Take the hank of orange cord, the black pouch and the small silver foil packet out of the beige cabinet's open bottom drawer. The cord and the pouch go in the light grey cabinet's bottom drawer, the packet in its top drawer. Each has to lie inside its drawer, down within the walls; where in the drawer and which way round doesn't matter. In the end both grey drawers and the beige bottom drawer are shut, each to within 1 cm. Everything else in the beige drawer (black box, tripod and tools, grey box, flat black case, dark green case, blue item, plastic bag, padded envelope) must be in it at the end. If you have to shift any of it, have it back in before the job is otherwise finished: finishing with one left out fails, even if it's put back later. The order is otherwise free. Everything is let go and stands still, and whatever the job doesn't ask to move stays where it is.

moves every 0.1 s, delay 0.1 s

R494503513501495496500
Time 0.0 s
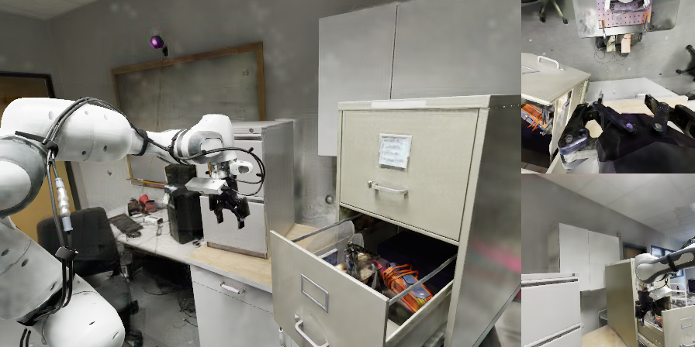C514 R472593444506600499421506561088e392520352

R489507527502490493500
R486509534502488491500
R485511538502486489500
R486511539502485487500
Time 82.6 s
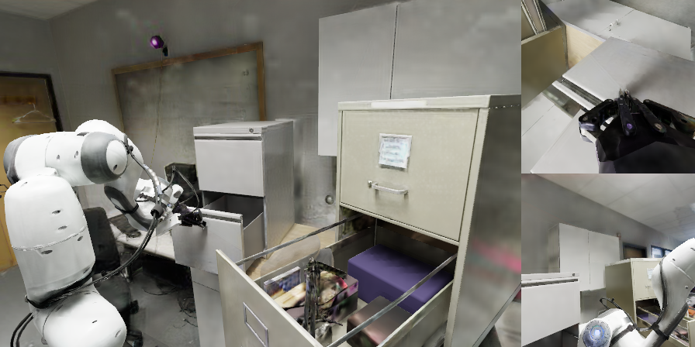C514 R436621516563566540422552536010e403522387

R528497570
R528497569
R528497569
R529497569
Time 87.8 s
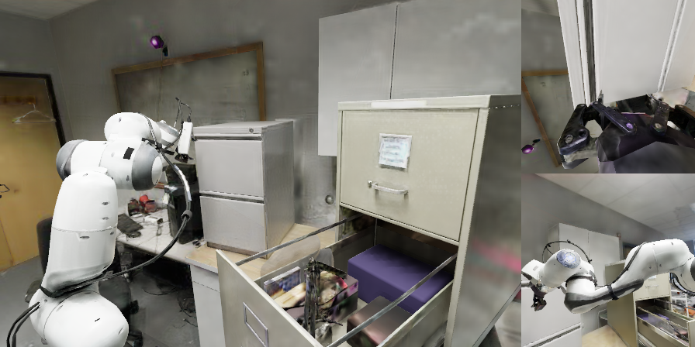C514 R420548570540541582484591462088e412529403

R505498506
R503499506
R501500505
R500501504
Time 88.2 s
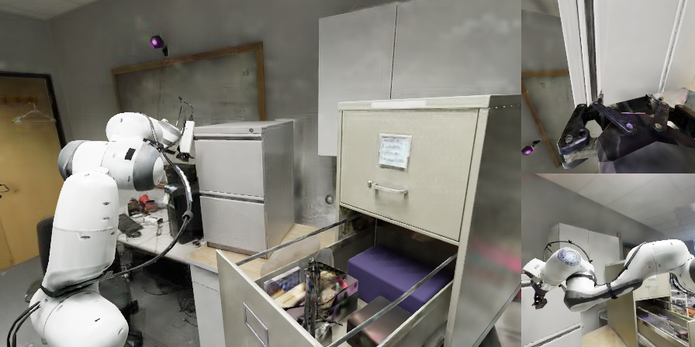C514 R422548571539542582482591462088e412530404

R499501502
R498500501
hold
hold
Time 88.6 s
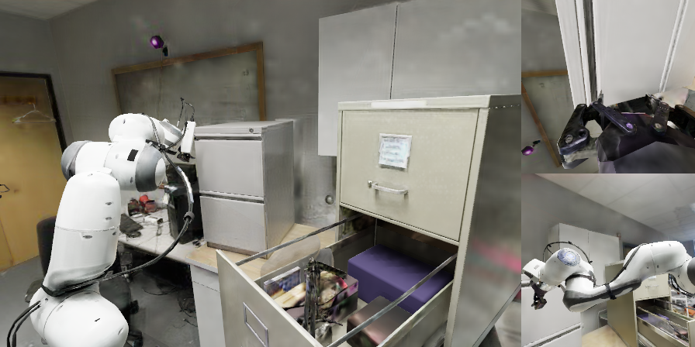C514 R422548572538542582482591462088e413530405

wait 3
R503500505
R507500511
R510500518
R512501523
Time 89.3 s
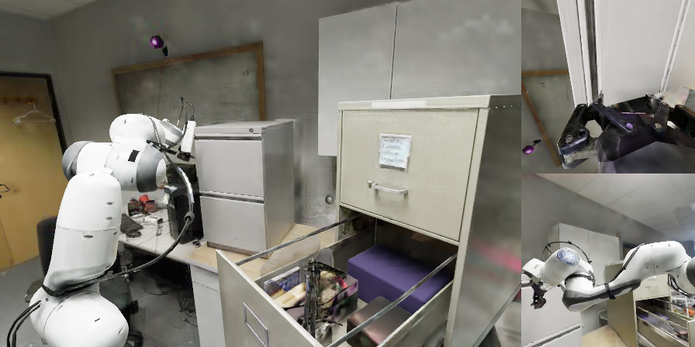C514 R423547574538542583482591462088e414532407

R511502524
R511503523
R510502520
R509501518
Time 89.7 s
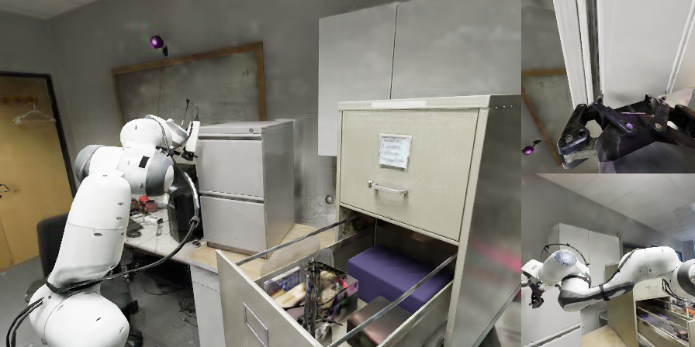C514 R425548580536542583482591462088e416536412

R509501515500503498500
R508500513500503498500
R508501511500503498500
R507501509500502498500
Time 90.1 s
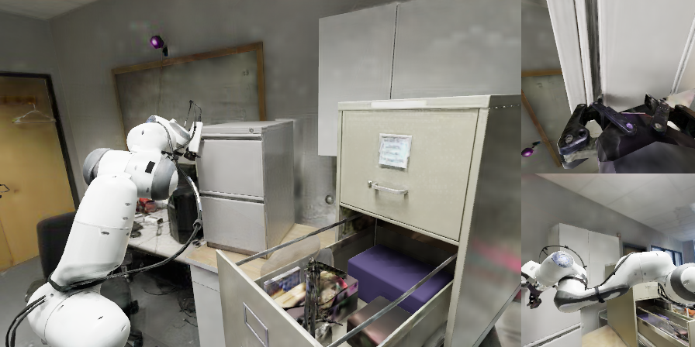C514 R426549583536542583481591462088e417538416

R507500507500502498500
R506500506500503498500
R505500504500503498500
R504502502500503497500
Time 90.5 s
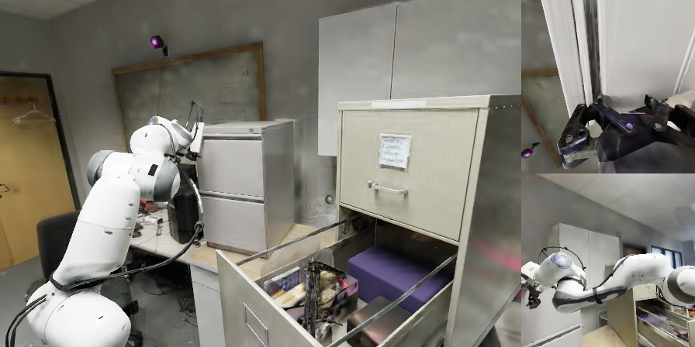C514 R427550584536542583481591462088e417540417

R504507501499503498500
R504512500498503498500
R504520499496503499500
R504529498494503500500
R503537498492503501500
R503545497490503502500
R502549495489503502500
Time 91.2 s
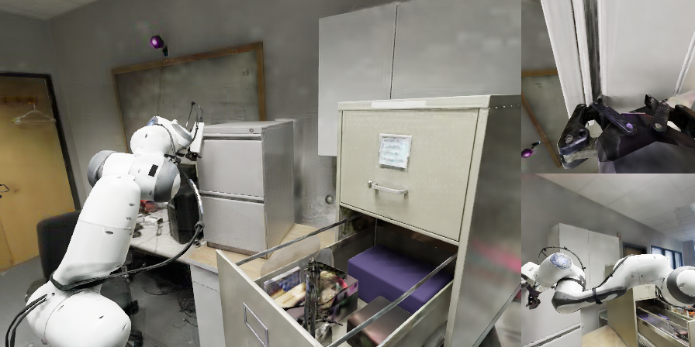C514 R427550585536542583482591462088e417540417

R501553492488503503500
R499553488488503503500
R497553484488503503500
R494553477489503502500
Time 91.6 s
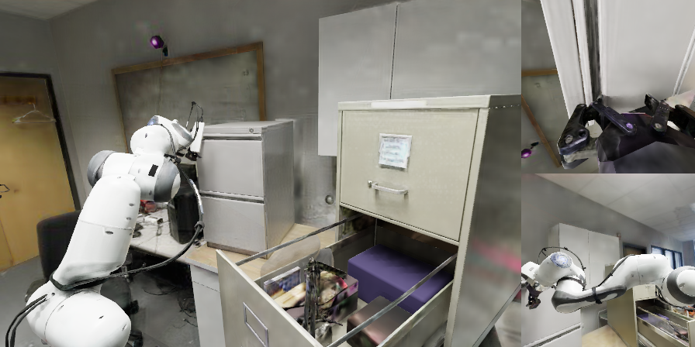C514 R427550585535543583481590461088e417540417

R492553471489503502500
R487553461489503502500
R484553453489503503500
R480554446490503503500
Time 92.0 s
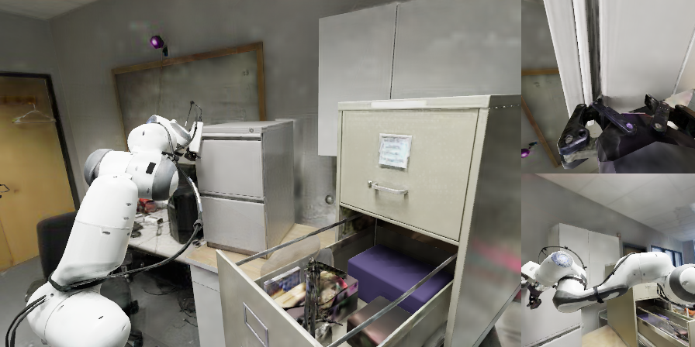C514 R425550580536544582482590460088e416536413

R483554453490503503500
R481554449490503503500
R480553445491503504500
R483554453491503504500
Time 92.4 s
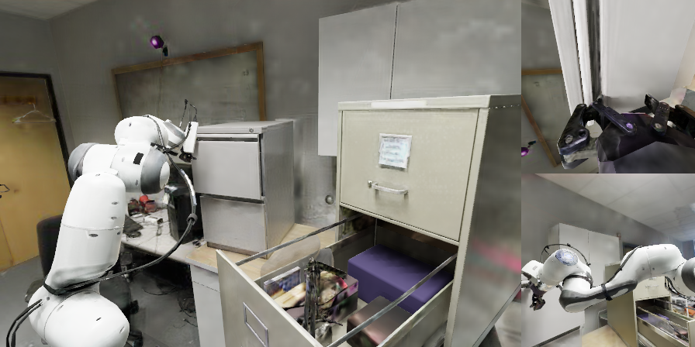C514 R422550573536545582482589459088e413531406

R481554449491503504500
R480554446491503504500
R483554453492502503500
R481554449492502503500
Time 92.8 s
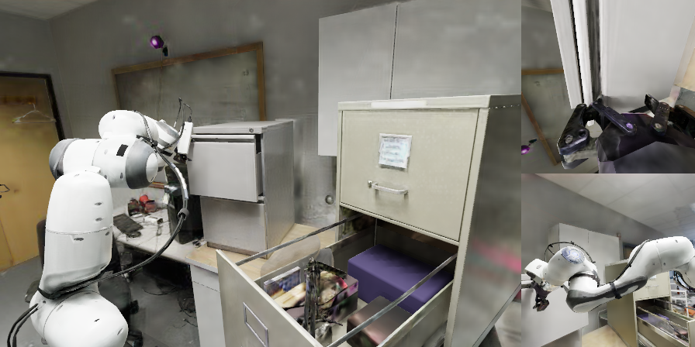C514 R418549565536545582482589459088e409526398

R479554445492502503500
R483554453492503504500
R481554449492503503500
R479554446492503503500
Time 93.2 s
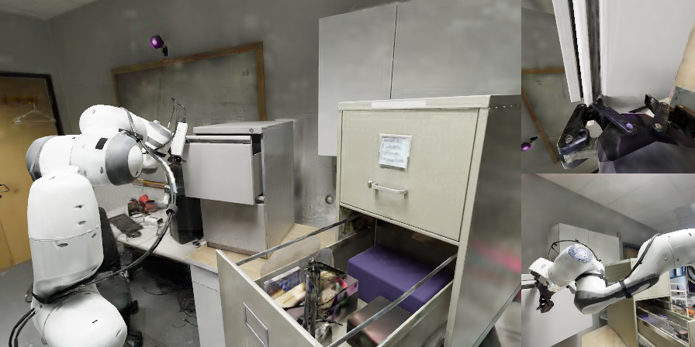C514 R414549557537545581482589459088e404523390

R483554453492502503500
R481554450492502503500
R479554446492502504500
R483554454492502504500
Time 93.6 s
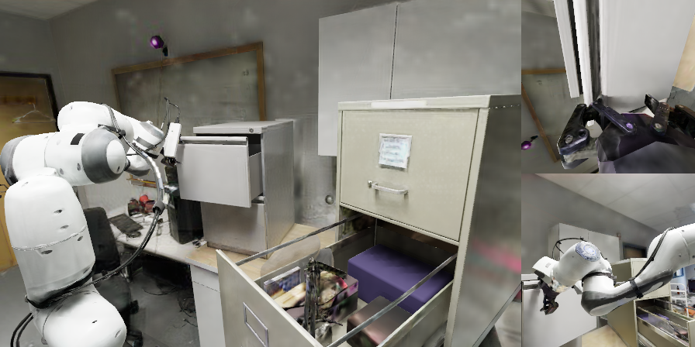C514 R410549548537545581481589459088e399521382

R481554450492501503500
R480554447492501502500
R483554455492501502500
R482554451492501502500
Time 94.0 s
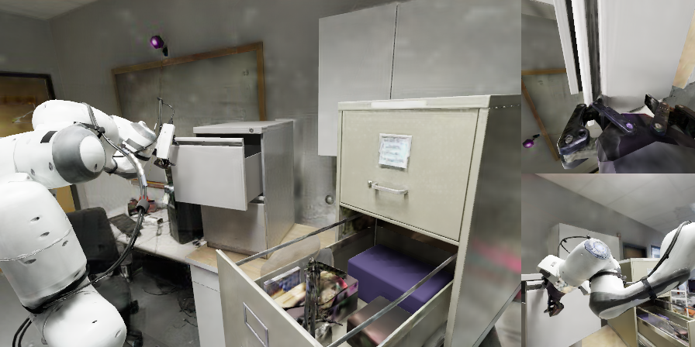C514 R406549539537545581481589459088e392520373

R480554447492501502500
R483554455492501503500
R481554451492501503500
R480554448492500503500
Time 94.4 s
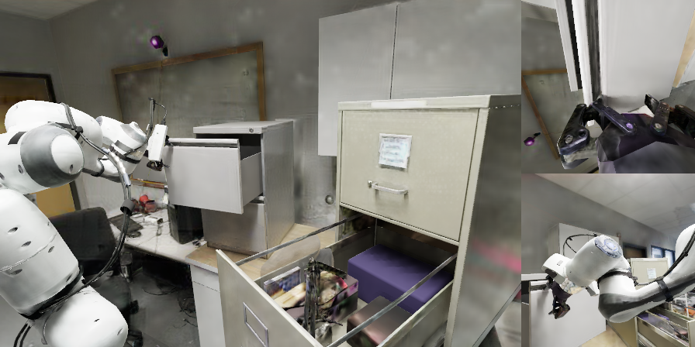C514 R402549532538545581480589459088e388520366

R483554455492500502500
R482555452492500502500
R482555453492500502500
R482555453492500503500
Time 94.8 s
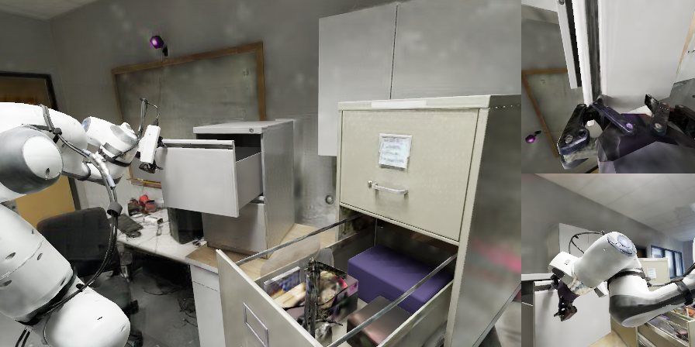C514 R398549523537545581481589459088e384521357

R484555457492501503500
R486555462492501503500
R488553468492501503500
R491552473491501503500
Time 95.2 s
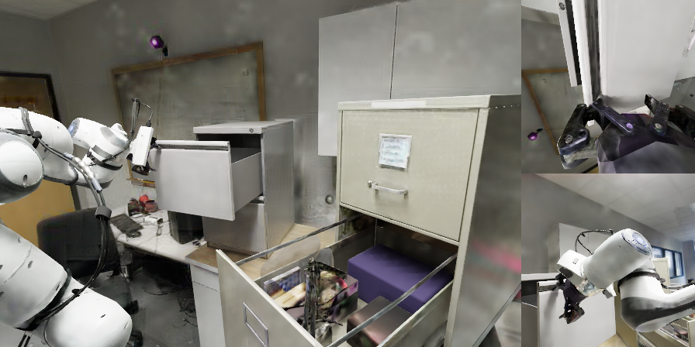C514 R395549517537544581481590460088e382522351

R493544478493501502500
R495535482494501501500
R496525485497501500500
R497514486499501499500
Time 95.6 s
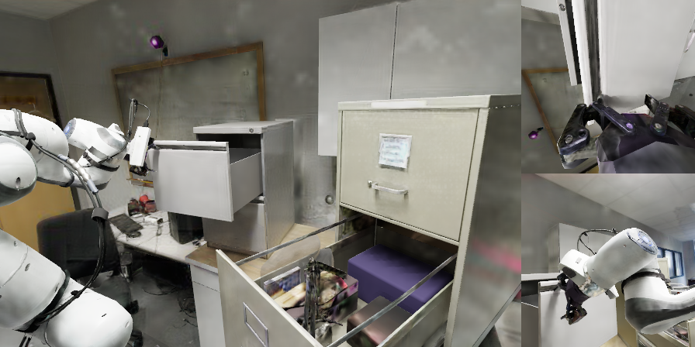C514 R394549516537544582481590460088e381523349

R497506485501501498500
R499498485503502498500
R500495480503503498500
R502493475502503499500
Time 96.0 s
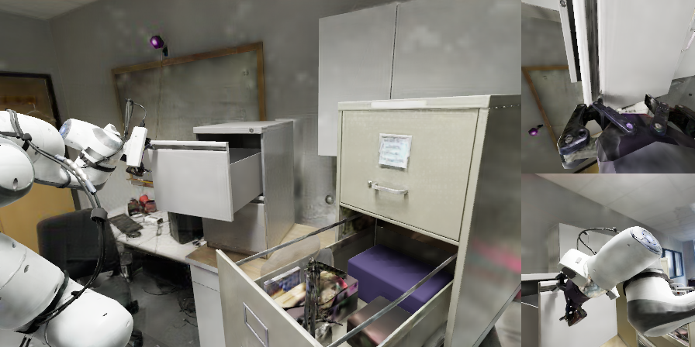C514 R391547514536543583483590461088e381523346

R500490469501503499500
R501487464500504500500
R504476464500505500500
R506468467499505500500
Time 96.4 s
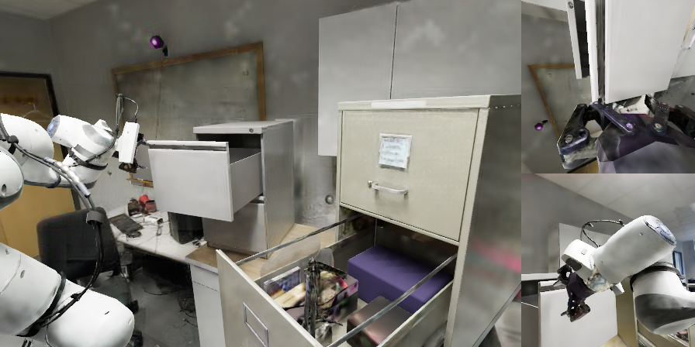C514 R387542509535541584484591462088e381525342

R510476475499504500500
R511487484499504500500
R512499490498504500500
R513505494498504500500
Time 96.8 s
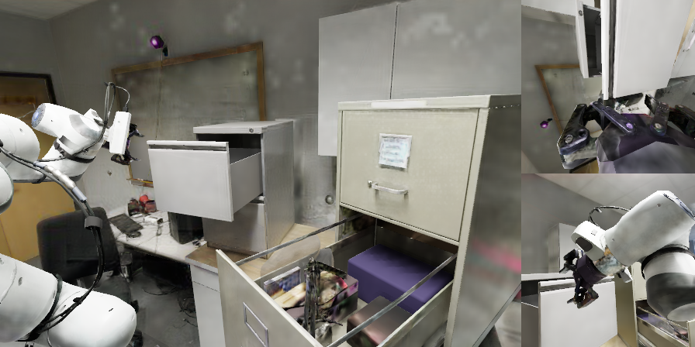C514 R386534504536540584484592463088e382526337

R512505494498504501500
R512505494498504501500
R510504495498503501500
R506503495
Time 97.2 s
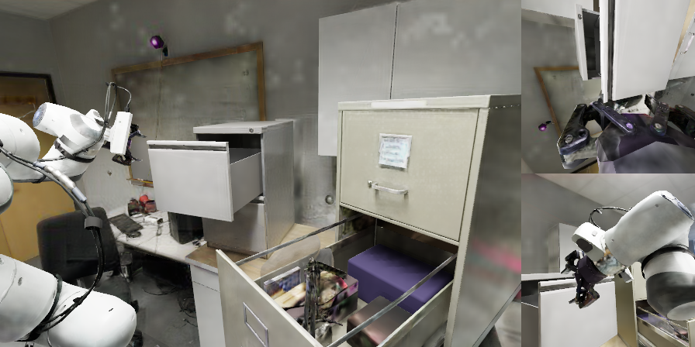C514 R389535504538542582483591462088e382526337

R503501496
R501501497
R500501498
hold
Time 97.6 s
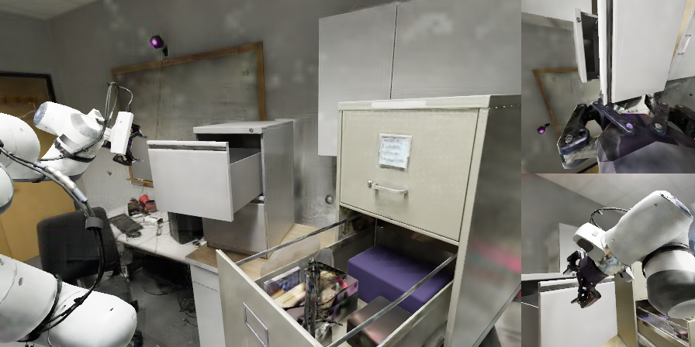C514 R389535503539542582482591462088e382526336

hold
hold
hold
hold
hold
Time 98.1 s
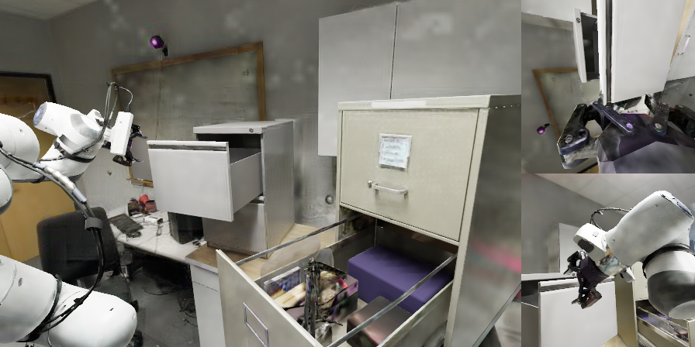C514 R389536503539542582482591462088e382527335

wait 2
R513501494500502501500
R527503488499503503500
R538504482498505504500
R542504479498505504500
R543505477497506504500
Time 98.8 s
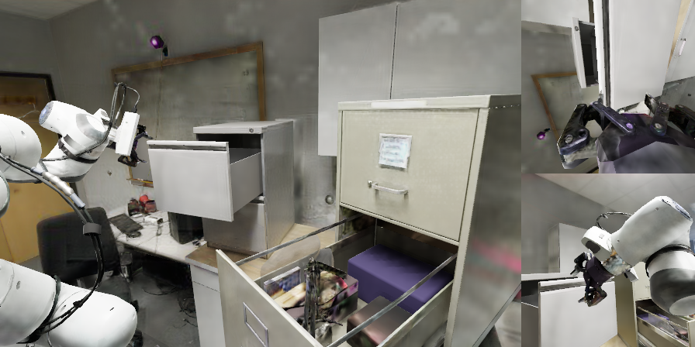C514 R399536499540545580477589461088e383527333

R541506477497506505500
R541506477497506505500
R541506477497505505500
R541507478497505505500
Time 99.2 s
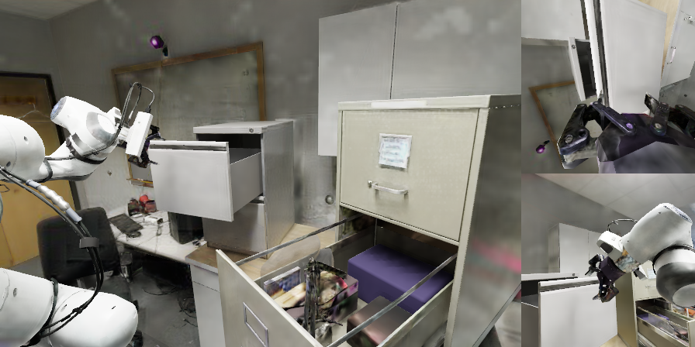C514 R412538492543549576470587461088e385529328

R541507478497505505500
R541507478497506504500
R540506478497506504500
R540505478497506504500
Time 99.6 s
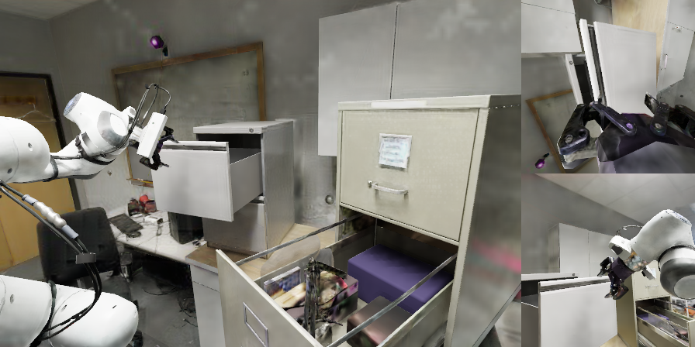C514 R426540484545554571463584460088e387531324

R541505478497505505500
R541505479497505505500
R542505479497505505500
R541505480497506505500
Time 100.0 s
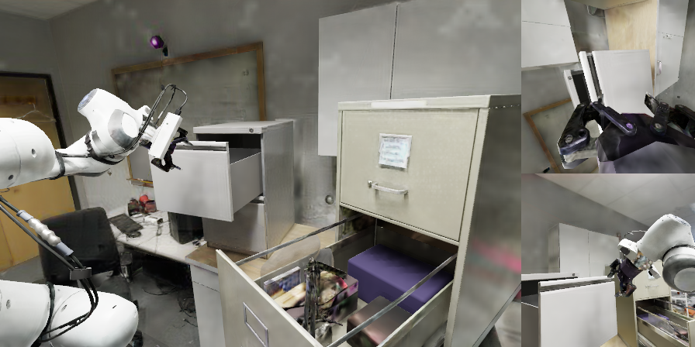C514 R440542477546558567456580460088e389532322

R540504480497506505500
R541505480497506505500
R542504479497507505500
R543504478497507505500
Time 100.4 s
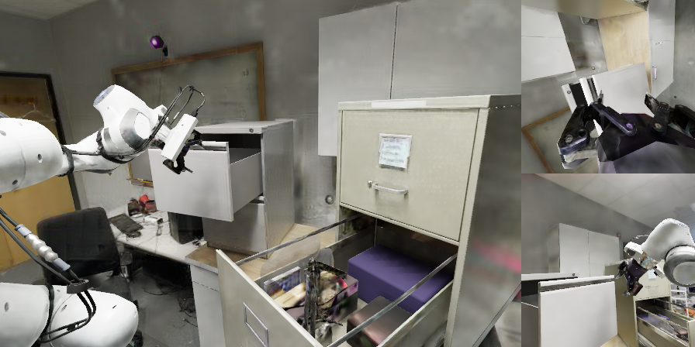C514 R450544472546563563449577460088e390533320

R543504476497508505500
R543504475496509505500
R543504474496510506500
R542505473495511506500
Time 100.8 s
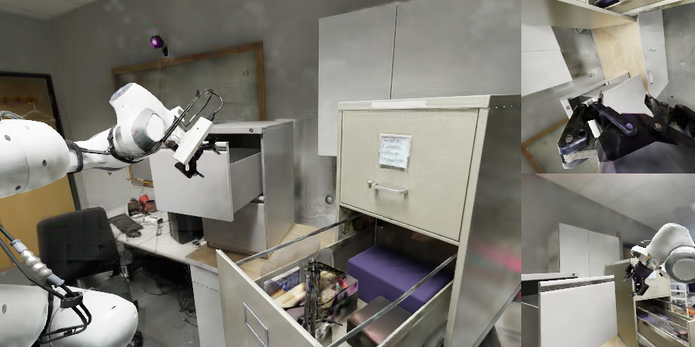C514 R463548463545569557440571462088e391534319

R542506472495511507500
R541506472495511507500
R540507471494512508494
R539509470494513509494
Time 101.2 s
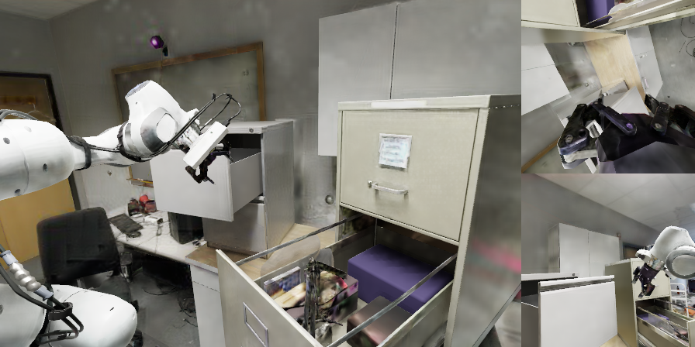C514 R472553453544575549430563466084e390534319

R539509471493514509494
R538511471493515509500
R538512470492516510500
R538513470493516510500
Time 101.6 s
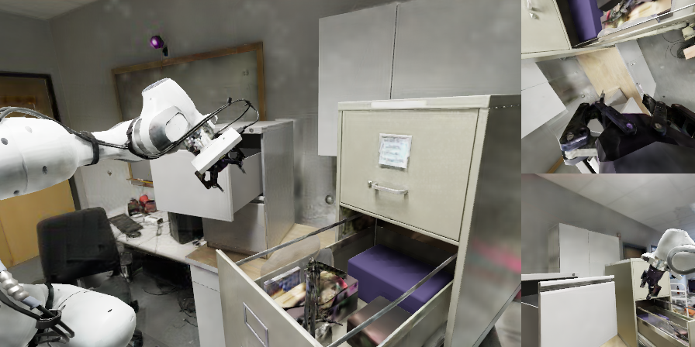C514 R481559442540583539420553471081e390533321

R538513470493517510493
R538513469493517511493
R535512471493517510495
R536512471493518510500
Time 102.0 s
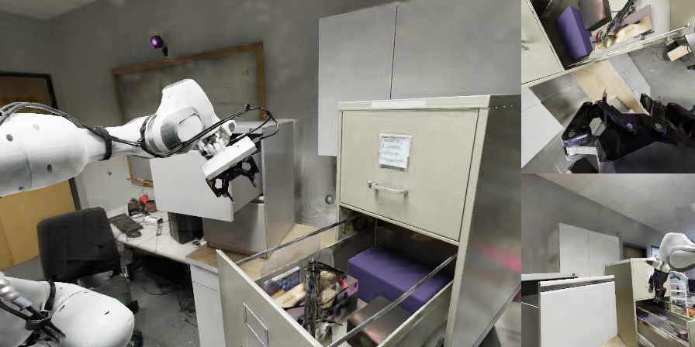C514 R487564433535589530412542477074e390531324

R536512470492518510500
R536512471492518510500
R537512470492518510493
R538512469492518511493
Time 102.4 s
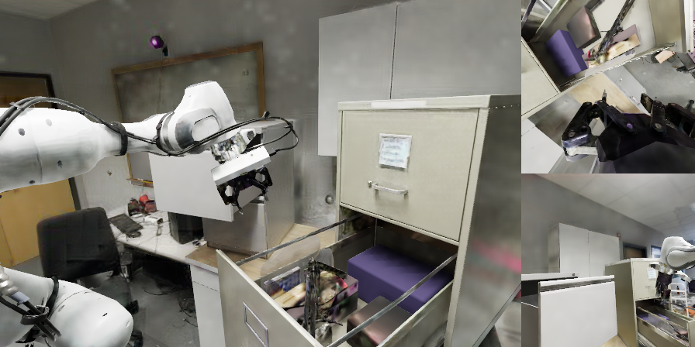C514 R494570423528594520406531487074e391528328

R537512470492518510494
R538513470492518510500
R539515470492518510500
R539516470491518510500
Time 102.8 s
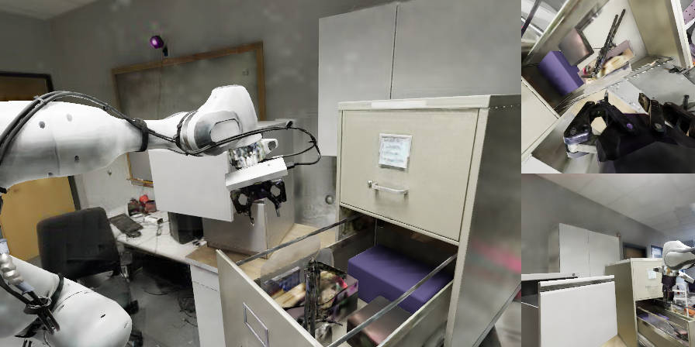C514 R502576414518598511402519498068e395525335

R540519472491517509495
R541522475491516508495
R541524478492515508500
R541527482492514507500
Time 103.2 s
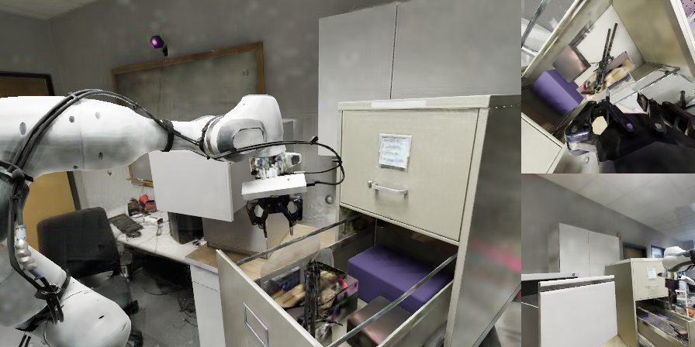C514 R510585406509599504401509510062e401522342

R540528485493512505500
R538527488493510504500
R534520492494508502500
R533516494495506500500
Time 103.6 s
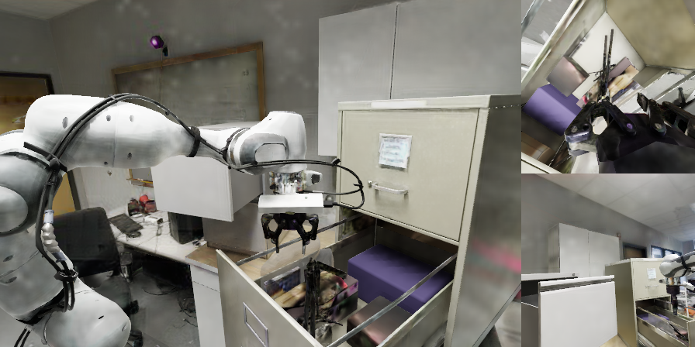C514 R516595402500600499402501519062e407520352

R532513496496505499500
R531511496497505499500
R529509495497504498500
R527507495497504498500
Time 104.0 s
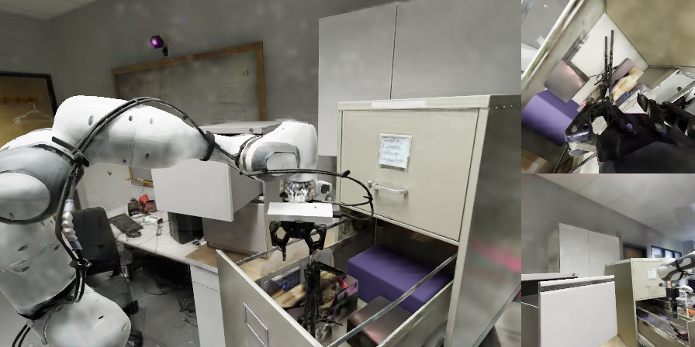C514 R519599401498600497402499521062e411520356

R526506496498503497500
R525505496498503497500
R524505496498503497500
R524505496498503497500
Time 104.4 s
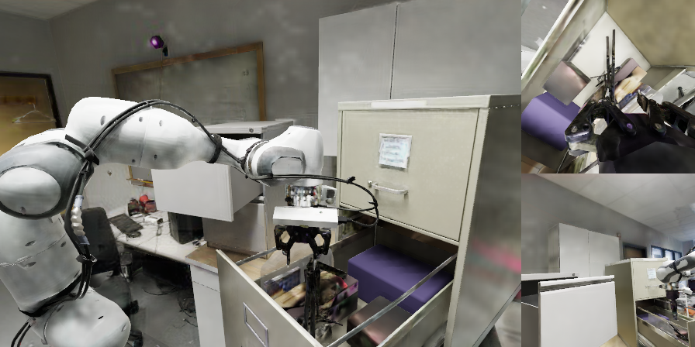C514 R521602401497600497402498522062e413520359

R522503496498503497500
R521501496498503497500
R520499497498503497500
R519498497498502497500
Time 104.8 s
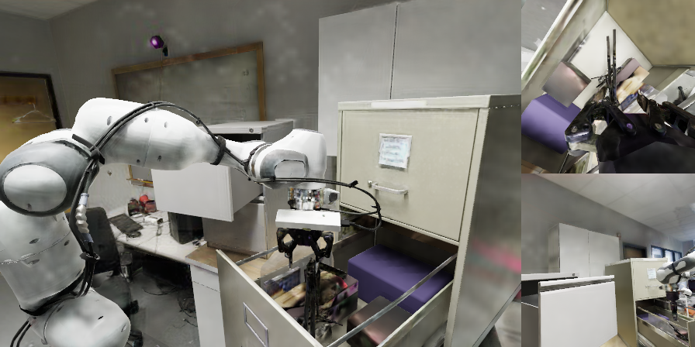C514 R522603401496600497403497523062e414520361

R518498497498502497500
R518498496498502497500
R515498497498502497500
R510499498
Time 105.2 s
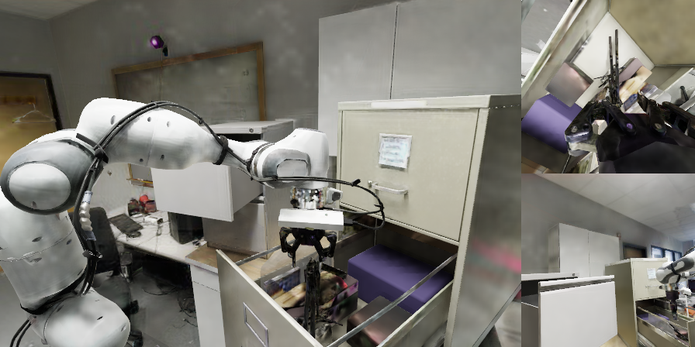C514 R526603400498600495403500524062e415520363

R505500499
hold
hold
hold
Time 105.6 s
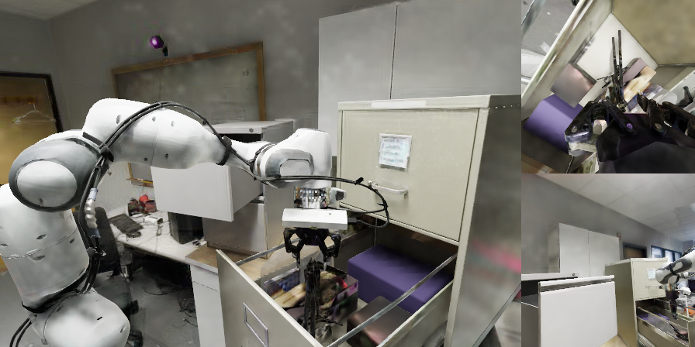C514 R527603400499600495403500525062e416520364

hold
hold
hold
hold
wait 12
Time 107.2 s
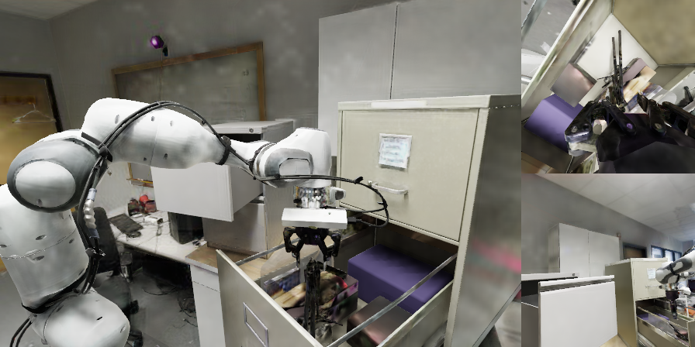C514 R527603400499600495403501525062e416520364

hold
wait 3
R500512499506500499500
R500523498511499497500
R498533496516499497500
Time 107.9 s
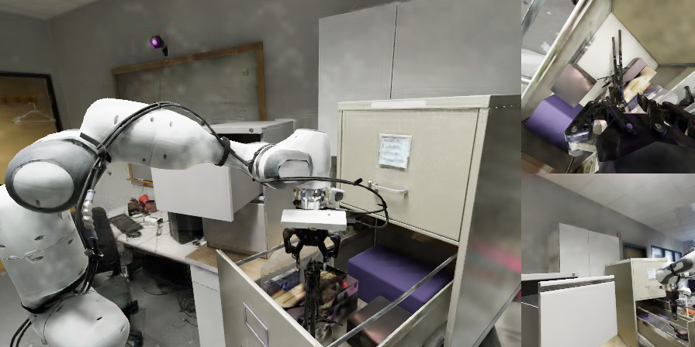C514 R527605400501600497403502525062e415520362

R495537496518499498500
R494527497515498499500
R495524501512498499500
R497520505509498500500
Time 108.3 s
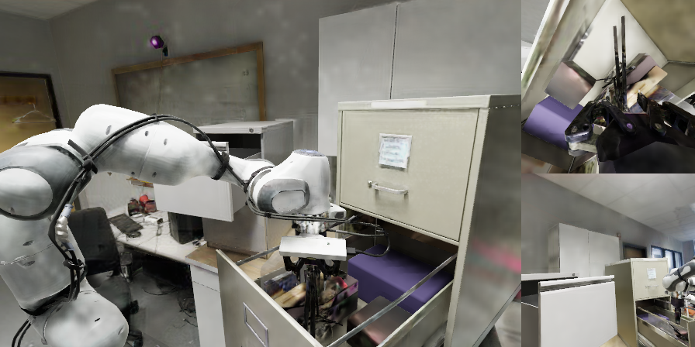C514 R526614398504600509403502526062e413520358

R499520506507498500500
R501519505505498500500
R503517504504498500500
R504515503503499500500
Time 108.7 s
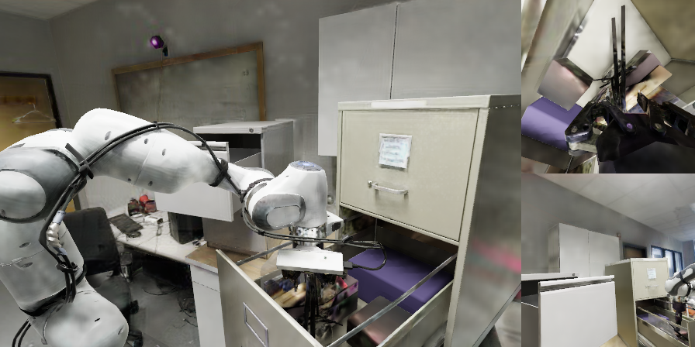C514 R525620399505599513403501525062e412520357

R505513503
R506512503
R506513503
R507513503
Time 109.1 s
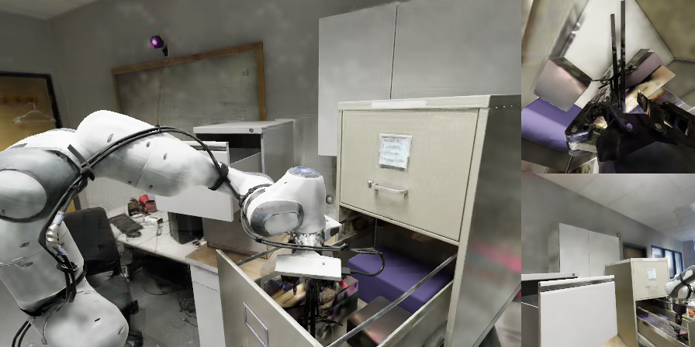C514 R525622399505599514403502525062e413520358

R507511502
R507508502
R507506502
R507504502502498501460
